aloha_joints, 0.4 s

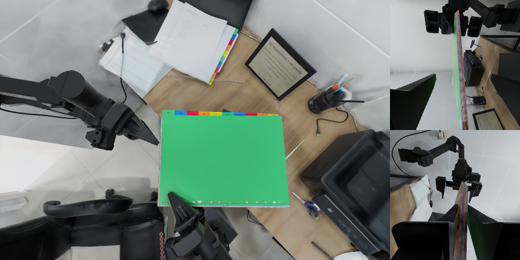R joints 62 17 32 -15 -19 -95, 53 -91 326, 15 99 2, -9 0 100, 9. L joints -55 39 40 -8 22 92, 108 39 327, 21 -97 -10, -2 10 -99, 86. Camera 137 -79 762, 14 14 -98, 70 -71 0
[-0.968, 0.681, 0.698, -0.133, 0.388, 1.613, 1.00, 1.090, 0.294, 0.563, -0.254, -0.333, -1.654, 0.10]

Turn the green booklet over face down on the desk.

[-0.990, 0.723, 0.677, -0.046, 0.373, 1.601, 0.83, 1.090, 0.293, 0.563, -0.254, -0.333, -1.654, 0.00]
